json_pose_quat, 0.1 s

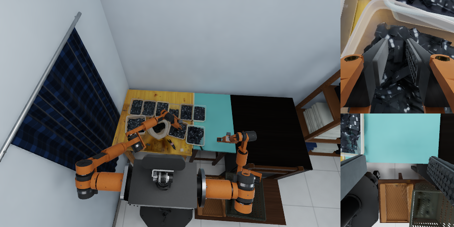R 377 -405 215, 25 0 -97, -3 -100 0, 73. L 551 -99 33, 6 -47 -88, -99 -15 1, 23. Camera -105 -35 1535, 46 3 -89, 6 -100 0
{"right": {"position": [0.377, -0.405, 0.215], "rotation": [0.000, -0.992, 0.015, -0.127], "gripper": 0.073}, "left": {"position": [0.551, -0.099, 0.033], "rotation": [0.161, 0.737, -0.631, 0.182], "gripper": 0.023}}

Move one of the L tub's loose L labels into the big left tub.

{"right": {"position": [0.378, -0.405, 0.215]}, "left": {"position": [0.551, -0.099, 0.034], "gripper": 0.011}}
